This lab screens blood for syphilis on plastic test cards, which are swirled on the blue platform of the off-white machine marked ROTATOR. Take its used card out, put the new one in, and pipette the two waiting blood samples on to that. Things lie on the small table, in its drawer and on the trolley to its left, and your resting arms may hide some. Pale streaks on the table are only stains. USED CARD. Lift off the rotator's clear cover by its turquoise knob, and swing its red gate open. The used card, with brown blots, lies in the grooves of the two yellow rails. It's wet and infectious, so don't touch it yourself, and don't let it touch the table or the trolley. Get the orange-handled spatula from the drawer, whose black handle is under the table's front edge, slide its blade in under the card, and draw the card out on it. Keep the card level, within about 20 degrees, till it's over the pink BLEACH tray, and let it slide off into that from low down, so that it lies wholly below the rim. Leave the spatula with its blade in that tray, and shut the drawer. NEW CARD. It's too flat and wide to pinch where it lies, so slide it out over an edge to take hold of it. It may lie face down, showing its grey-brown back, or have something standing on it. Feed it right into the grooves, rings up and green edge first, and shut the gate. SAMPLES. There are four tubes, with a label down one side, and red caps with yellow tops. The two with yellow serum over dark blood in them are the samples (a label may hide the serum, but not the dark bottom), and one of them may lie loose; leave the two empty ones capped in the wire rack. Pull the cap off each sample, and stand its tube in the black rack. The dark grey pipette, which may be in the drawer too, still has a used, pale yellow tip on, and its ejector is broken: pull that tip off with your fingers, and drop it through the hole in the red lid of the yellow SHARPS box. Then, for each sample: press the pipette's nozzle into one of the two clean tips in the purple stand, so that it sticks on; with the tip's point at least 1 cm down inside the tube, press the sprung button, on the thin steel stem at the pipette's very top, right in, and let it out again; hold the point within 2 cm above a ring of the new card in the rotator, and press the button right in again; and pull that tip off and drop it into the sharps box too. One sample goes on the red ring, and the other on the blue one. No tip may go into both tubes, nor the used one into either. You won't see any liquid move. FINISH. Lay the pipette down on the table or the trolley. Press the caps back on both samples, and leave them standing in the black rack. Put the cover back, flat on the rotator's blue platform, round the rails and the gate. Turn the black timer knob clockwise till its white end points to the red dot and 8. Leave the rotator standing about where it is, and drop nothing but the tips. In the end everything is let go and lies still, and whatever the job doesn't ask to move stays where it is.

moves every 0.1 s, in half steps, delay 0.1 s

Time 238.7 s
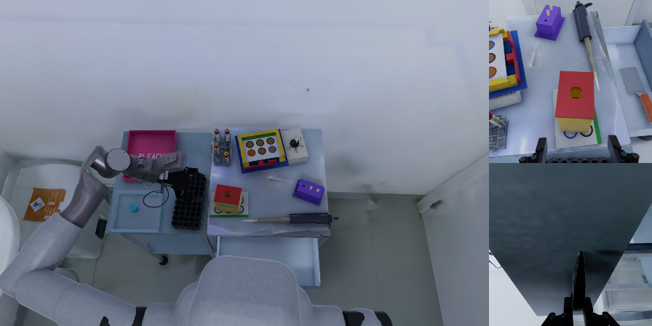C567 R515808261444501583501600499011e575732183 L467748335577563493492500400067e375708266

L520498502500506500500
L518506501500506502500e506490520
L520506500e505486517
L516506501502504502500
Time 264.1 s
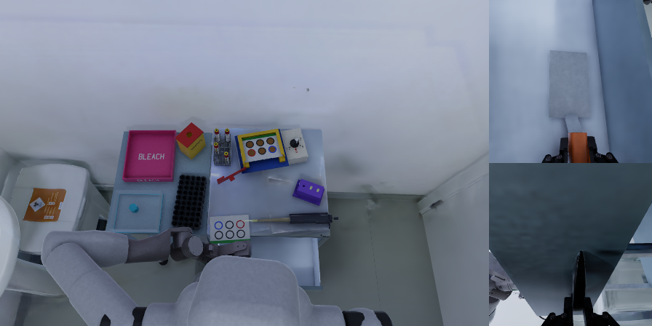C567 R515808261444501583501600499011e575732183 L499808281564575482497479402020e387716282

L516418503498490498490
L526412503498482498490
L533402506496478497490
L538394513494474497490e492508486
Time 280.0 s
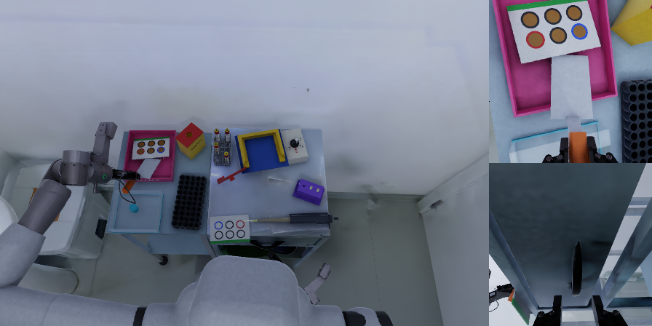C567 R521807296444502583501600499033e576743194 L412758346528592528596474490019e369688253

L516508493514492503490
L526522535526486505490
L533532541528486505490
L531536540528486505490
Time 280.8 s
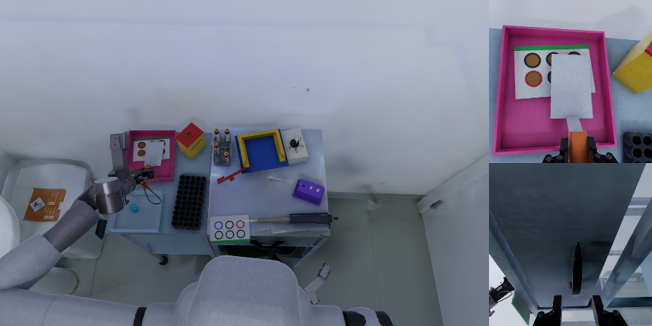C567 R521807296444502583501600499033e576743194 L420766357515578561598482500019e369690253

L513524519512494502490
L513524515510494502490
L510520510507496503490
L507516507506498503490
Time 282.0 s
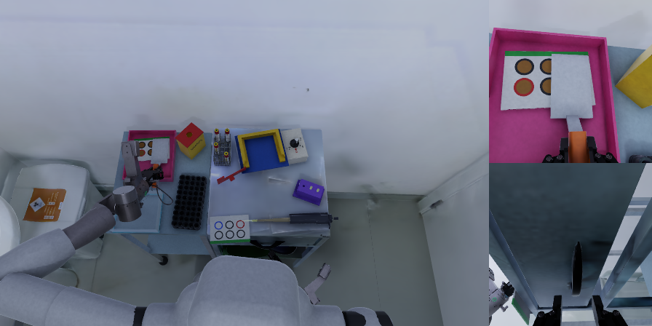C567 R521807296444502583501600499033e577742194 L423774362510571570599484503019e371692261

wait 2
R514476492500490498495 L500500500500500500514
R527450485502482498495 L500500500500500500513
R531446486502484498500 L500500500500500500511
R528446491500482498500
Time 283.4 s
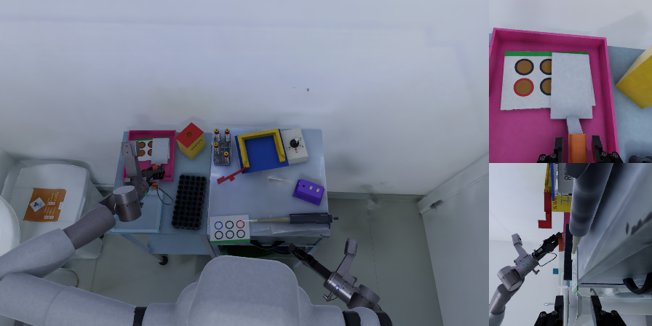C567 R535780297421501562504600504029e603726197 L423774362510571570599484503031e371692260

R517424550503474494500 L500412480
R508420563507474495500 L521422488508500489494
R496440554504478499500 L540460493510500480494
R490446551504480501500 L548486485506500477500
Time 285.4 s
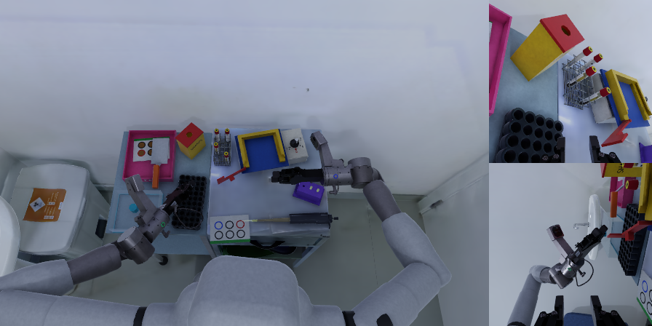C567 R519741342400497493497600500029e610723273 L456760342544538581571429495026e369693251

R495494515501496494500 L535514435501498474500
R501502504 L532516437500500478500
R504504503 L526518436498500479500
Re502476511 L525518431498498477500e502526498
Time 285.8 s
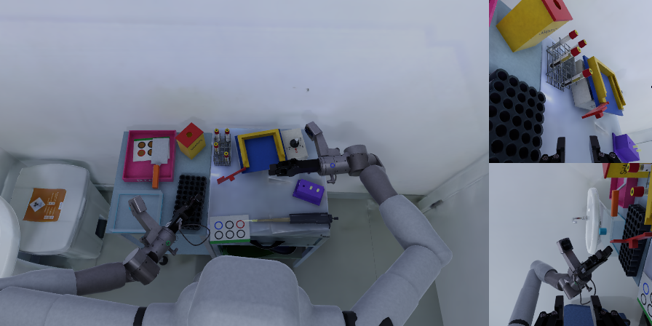C567 R517739346401499489499600500029e608714282 L462761330549528583557418494026e369696252

Re504470513 L526520428498498477500e506534503
L515516452496498487500
L511520453496498489500
L515518442499498482500
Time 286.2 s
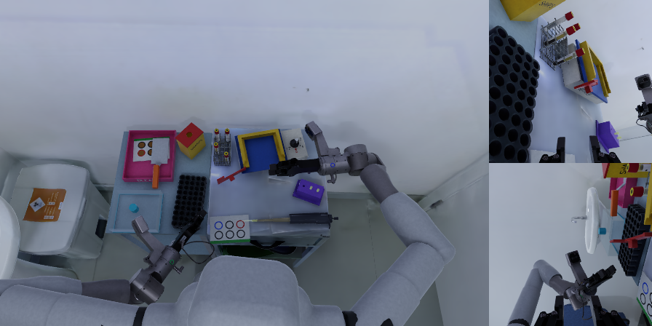C567 R517739346401500488500600500029e608711283 L466763319551521584546411494026e370701253

Re502474511 L520530426496498479500
Re502470513 L511522453496498489500
L513524454496498489500e509538487
L514524446497496483500e512552480
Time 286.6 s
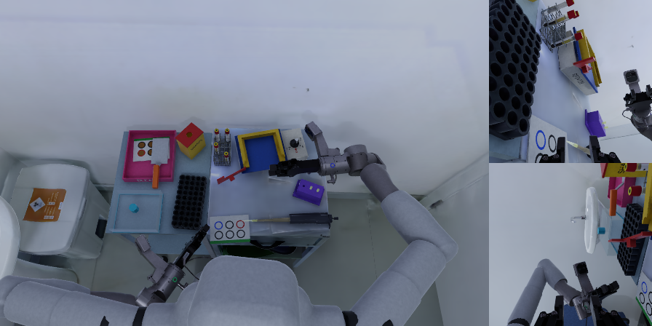C567 R517740345401500488500600499029e608709284 L469766308552515584535406495026e372708254

L515538432494494480500
L510524457496496487500
Re500476510 L515532464497496485500
Re498476510 L519534465498492479500
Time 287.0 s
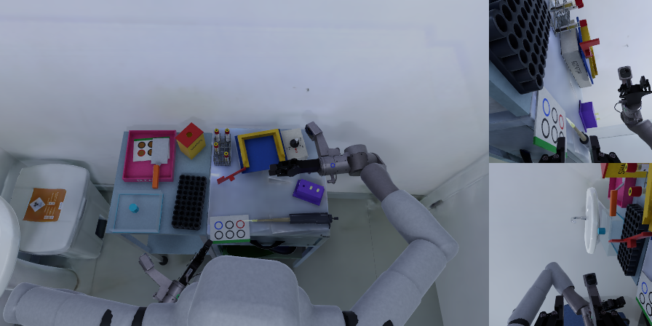C567 R518740346401499489499600499029e608708285 L472771298550510586523403498026e375718251

L520540461495494481500e525558446
L513526476498496487500e512532447
L505526497498494491500
L512522510500496490500
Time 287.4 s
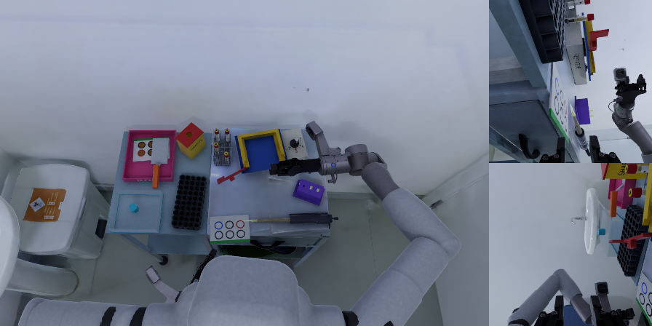C567 R518740346401500489500600500029e608706286 L475777293548505587512401500026e379728244

Re499482508 L513520515500496490500
Re498482510 L510516512500496492500e515520466
L506512509501496494500e512516459
L500516508499496496500
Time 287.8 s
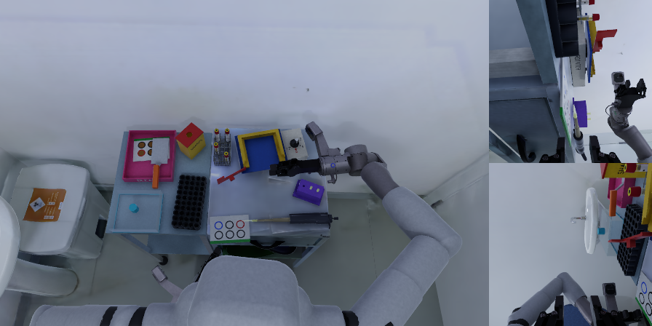C567 R518740346401500489500600499029e608704286 L478781295547502588505400499026e382733240

L505514507499498496500
L507510507501498494500
L507510507501496494500e513514472
L503508507e508506469
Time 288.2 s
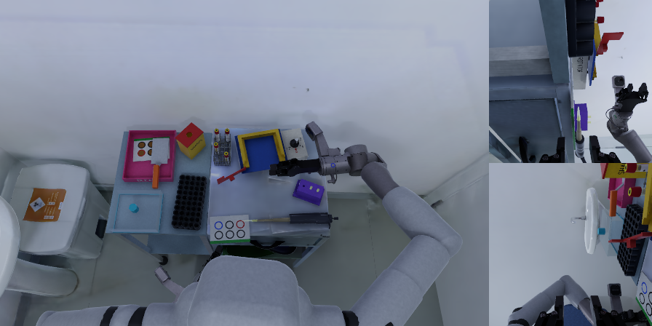C567 R518740346401500489500600499029e608703287 L480783296545500589501400499026e384735237

Re497488506 L495506503
Re497488506 L498502502
hold
hold
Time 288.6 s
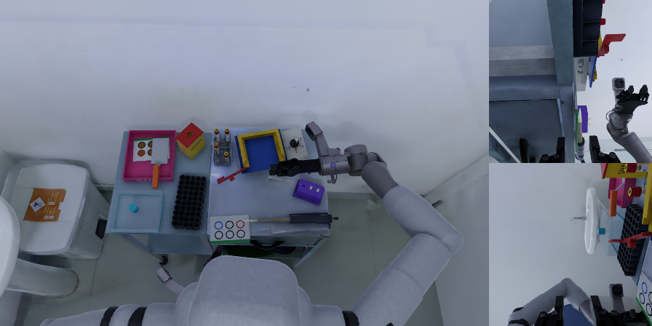C567 R518740346401500489500600500029e608702287 L480784296544500590500400500026e385736234

hold
hold
hold
hold
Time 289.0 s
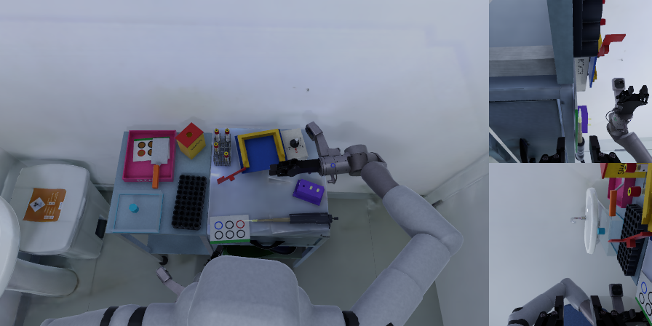C567 R518740346401500489500600499029e608702287 L480784297544500590500400500026e385736234

hold
L507500518
L514500533
L517494540
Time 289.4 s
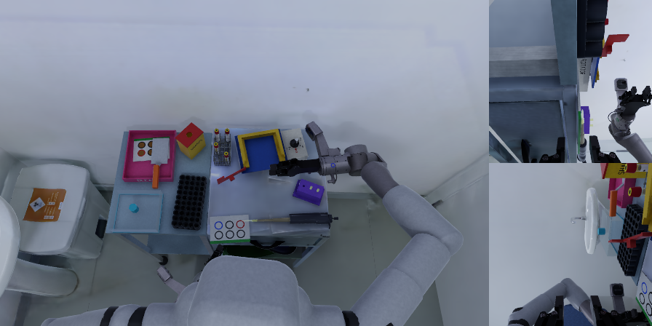C567 R518740346401500489500600499029e608702287 L481785298544501590500400500026e386737234

L517496538
L510496522500502500474e505506495
L502496509500502500474e500500490
L496500501500498500487
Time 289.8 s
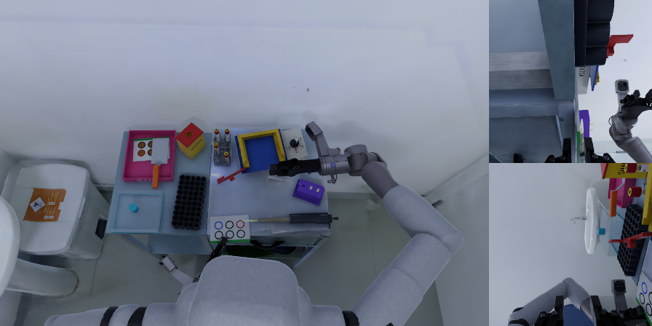C567 R518740346401500489500600499029e608702287 L483784304545500589500400500008e387739236

hold
hold
hold
L494500487
L489500473
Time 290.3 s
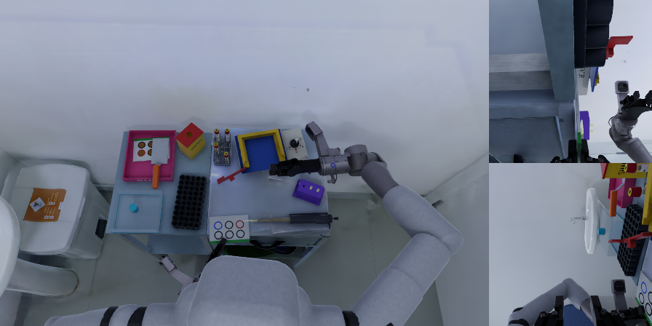C567 R518740346401500489500600499029e608702287 L483784304544500590500400500003e387738235

L486500465
L487500463
Re497488506 L489486470
Re497488506 L492472478
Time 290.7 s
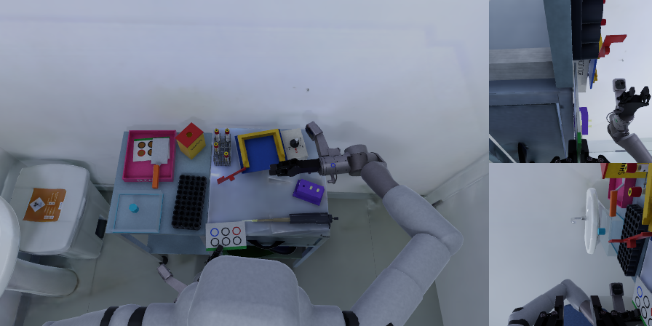C567 R518740346401499489499600499029e608702287 L480783298544500590500400500003e385736232

L500450498500510498498e472464499
L508436512500518498498e461450513
L503440519502514500498
L509444528502524500498
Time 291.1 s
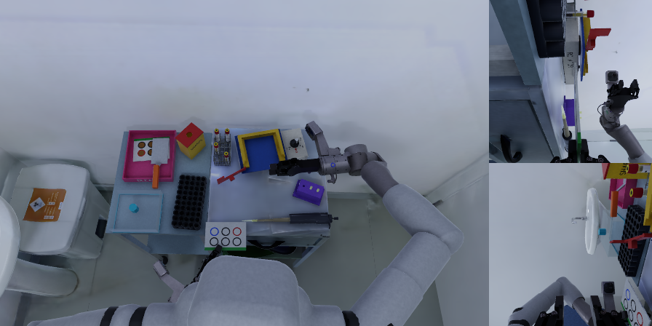C567 R518740346401500489500600500029e607701288 L480774297551501586500400501003e380728234

L513444537502536498498
L510440545504538499498
L509444547504538501498
L511444547506538501498
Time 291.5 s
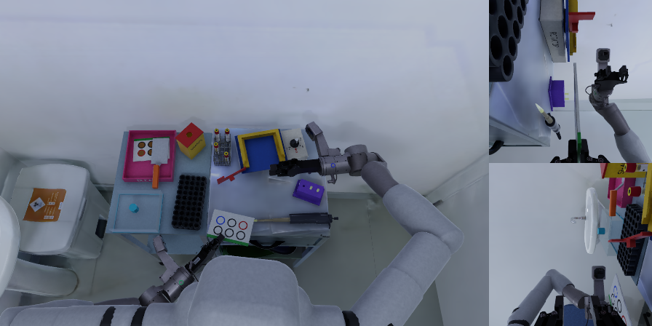C567 R518740346401500489500600499029e607700288 L484764303571501570499400502003e373716240

L509446549506536501498
L509450549506536501498
L509454549506538501498
L507456550506538501498
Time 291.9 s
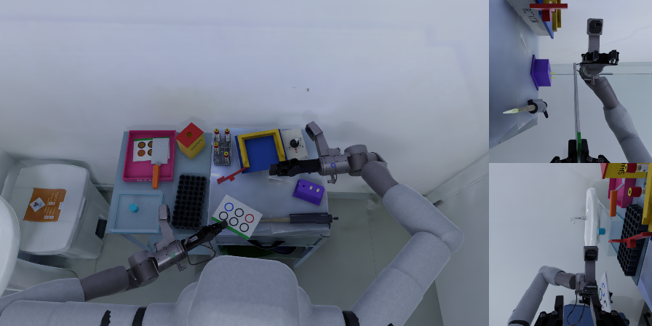C567 R518740346401500489500600499029e607700288 L487755311588500547499400502003e370708246

L507456550506536501498
L509458549506536499498
L511460549506536499498
L505476538504520501498
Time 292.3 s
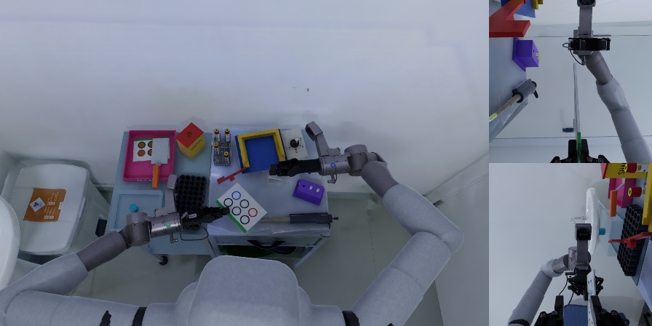C567 R518740346401500489500600499029e607700288 L489748318598500519500400501003e372712252

R486500499 L506478534504516499498e521534528
R476500497 L507482526500522500498e527538538
R474500495 L506478532502520498498
R484500497 L504486523502512498498
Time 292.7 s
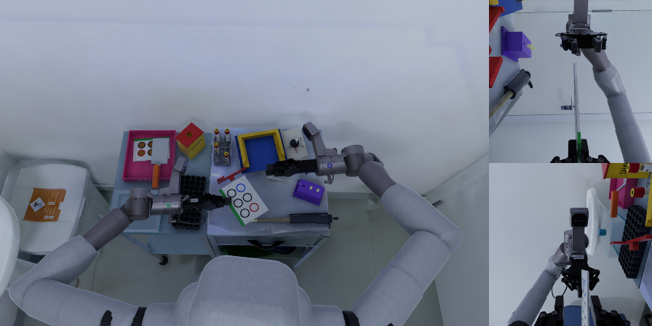C567 R515740345401500489500600499029e607700289 L490744323600500503500400501003e377718260

R486500497e495490507 L505488519502510500498
R488500500e495490507 L505490515502512500498
R486500497 L505490517502512500498
R488500498 L505492515500512500498
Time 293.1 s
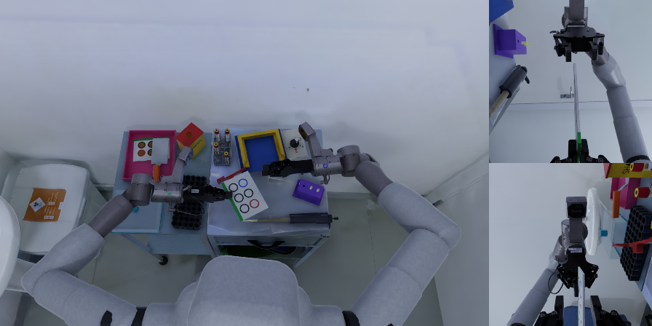C567 R512740345401499489499600499029e606699290 L491742327600500494500400500003e381721266

R486502497 L505492515500512500498e515490539
R486502497 L505492515500512500498e515484541
R493502497 L502496511502508500498
L503498505
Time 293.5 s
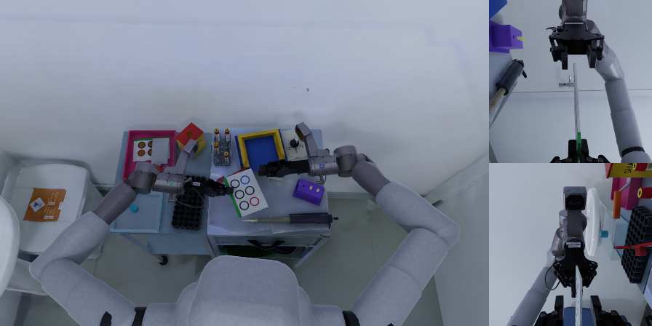C567 R509740345401499489499600500029e605699290 L491741329599500486500400500003e384720273

hold
hold
hold
R483504505
R466508508502500498500
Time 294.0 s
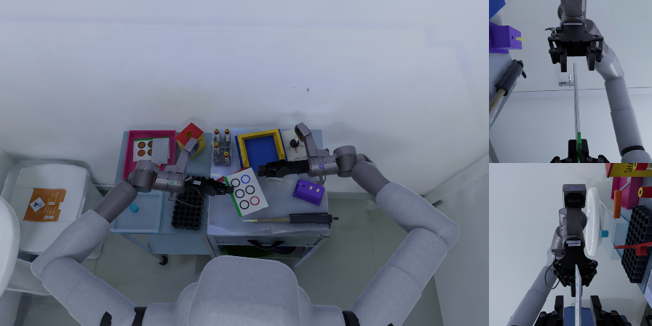C567 R509740345401500489500600500029e605699291 L492741330599500485500400500003e384720274

R459506502
R462500499 Le494478509
R476498496500498500471 Le494478509
R491498496500498500471 L496504499
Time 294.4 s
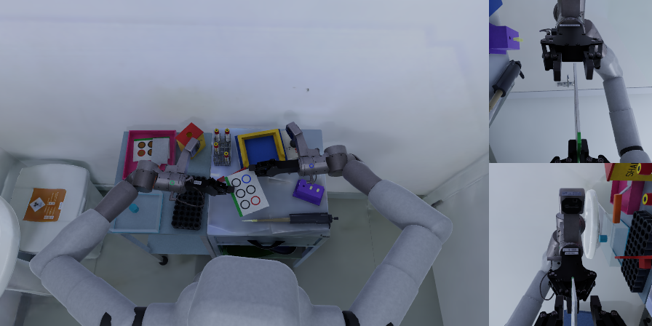C567 R501741345401501489500600501022e602700293 L492740330599499485499400500003e384719275

R500500500500500500485 L498500500
hold
hold
hold
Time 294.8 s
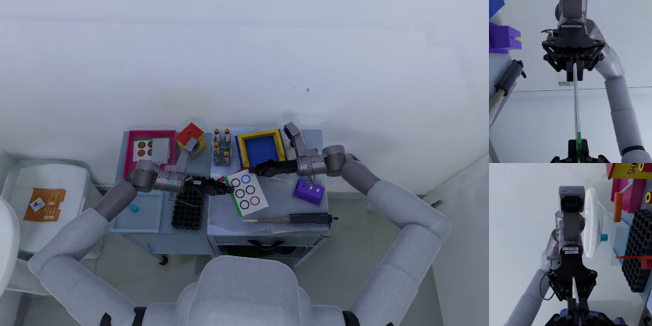C567 R501741345401501488501600501003e602700293 L492741330599500485500400500003e384718275

L500500500500500500520
L500500502500500500520
L500500502500500500515
hold
